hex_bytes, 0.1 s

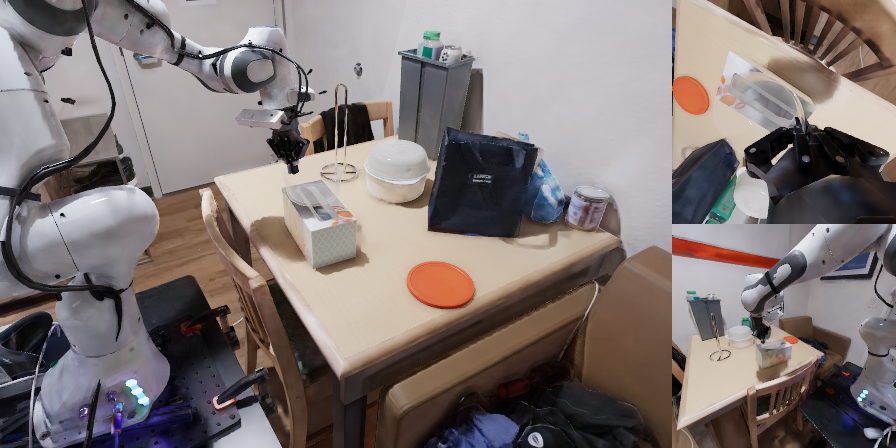R -116 516 996, 12 99 -10, -80 16 57, 8. Camera 698, 0 57 82, 100 0 0

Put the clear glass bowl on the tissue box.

80D7E8800800800800FFF
